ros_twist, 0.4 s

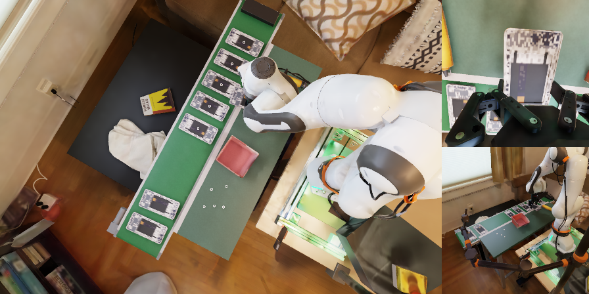R 418 -94 370, -3 0 -100, -16 99 0, 80. Camera 374 217 1407, 5 -8 -100, -85 -52 0

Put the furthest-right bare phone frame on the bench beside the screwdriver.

twist: {linear: {x: -0.050, y: -0.095, z: -0.041}, angular: {x: 0.01, y: 0.00, z: -0.02}}
gripper: {position: 0.040}
